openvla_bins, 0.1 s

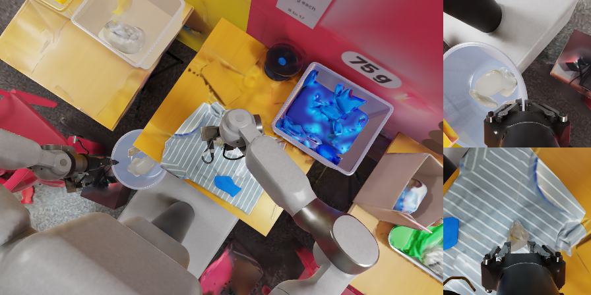R 13 -28 957, -9 8 99, -12 -99 7, 32. L -422 61 1054, 27 4 96, -95 15 26, 4. Camera 972, 0 -6 -100

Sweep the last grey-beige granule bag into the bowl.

118 129 127 128 120 128 92 128 128 128 128 128 128 0
